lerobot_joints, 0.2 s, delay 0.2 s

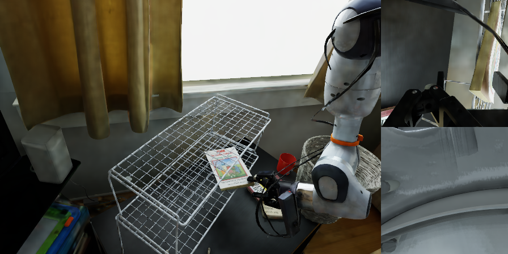R joints -8 53 -10 -138 134 106 -93, 454 -3 187, 74 47 -48, 41 25 88, 64. Camera 11 445 870, 74 -31 -60, -34 -94 7
{"j1.pos": -8.0, "j2.pos": 53.4, "j3.pos": -9.5, "j4.pos": -137.7, "j5.pos": 134.4, "j6.pos": 105.7, "j7.pos": -92.8, "grip.pos": 73}

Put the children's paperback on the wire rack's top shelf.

{"j1.pos": -6.5, "j2.pos": 51.9, "j3.pos": -8.0, "j4.pos": -136.5, "j5.pos": 136.9, "j6.pos": 108.9, "j7.pos": -91.4, "grip.pos": 37}
